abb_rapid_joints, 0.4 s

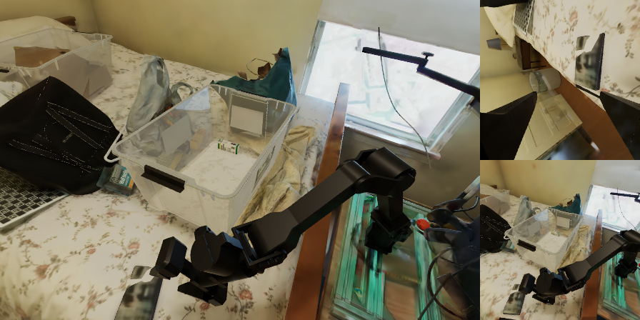R joints 49 125 86 0 21 105, 426 393 165, 75 30 -59, -54 -24 -81, 81. Camera 228 558 703, 29 -71 -64, -90 -44 8
MoveAbsJ [48.7,124.8,85.7,-0.1,21.1,105.3], vmax, fine, tool0;
g_MoveTo 80.8;

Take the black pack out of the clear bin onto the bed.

MoveAbsJ [48.8,124.4,85.9,-0.7,21.3,105.4], vmax, fine, tool0;
g_MoveTo 80.1;
